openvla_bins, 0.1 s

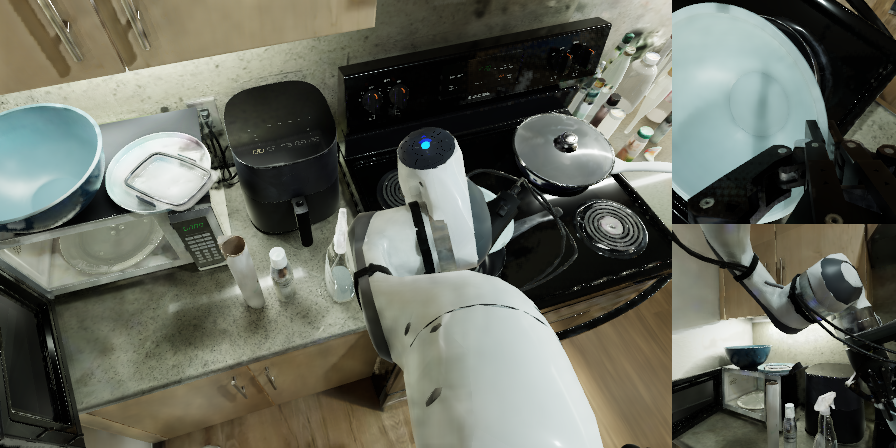R 207 39 809, 28 38 88, -61 78 -14, 7. Camera 1007, 0 -54 -84

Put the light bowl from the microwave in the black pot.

131 132 135 128 128 129 0
